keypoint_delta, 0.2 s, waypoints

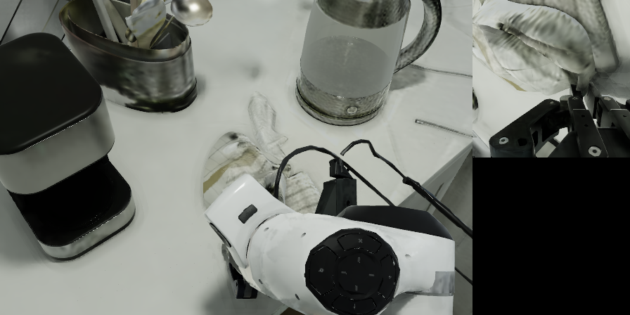R -6 637 344, -28 81 52, -4 53 -85, 9. Camera 661, 0 79 61, 100 0 0

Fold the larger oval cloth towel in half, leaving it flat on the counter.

R504489501492504491494495506
